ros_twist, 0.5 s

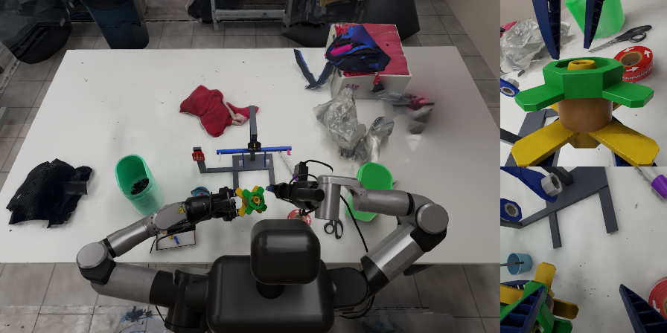R 347 -50 162, 45 40 -80, -12 -86 -50, 80. L 337 57 124, 29 -90 -34, -90 -14 -41, 44. Camera -125 43 1157, 51 0 -86, -1 -100 -1

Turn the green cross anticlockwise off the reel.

right_twist: {linear: {x: -0.081, y: 0.085, z: 0.078}, angular: {x: 0.32, y: 0.44, z: -0.29}}
right_gripper: {position: 0.080}
left_twist: {linear: {x: 0.000, y: 0.000, z: 0.000}, angular: {x: 0.00, y: 0.00, z: 0.00}}
left_gripper: {position: 0.020}
